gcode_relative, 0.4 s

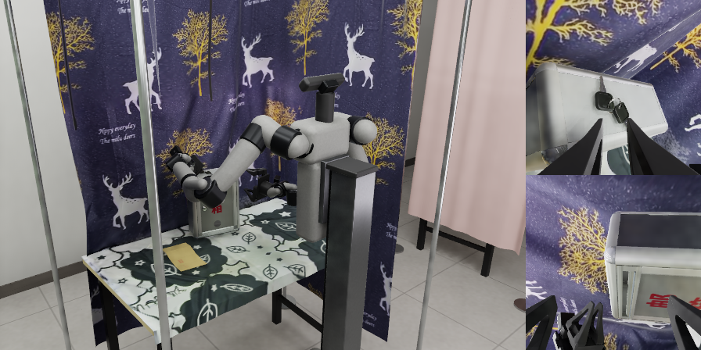R 424 -19 268, 98 17 11, 11 2 -99, 89. L 543 148 321, 56 -75 -35, -40 -61 68, 19. Camera -1025 1100 959, 72 -60 -34, -64 -77 0

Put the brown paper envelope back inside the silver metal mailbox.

T1 G91 G1 X0.0 Y0.0 Z0.0 A0.0 B0.0 C0.0 S89.5
T2 G91 G1 X-28.5 Y31.6 Z0.0 A-7.7 B4.0 C5.1 S38.7
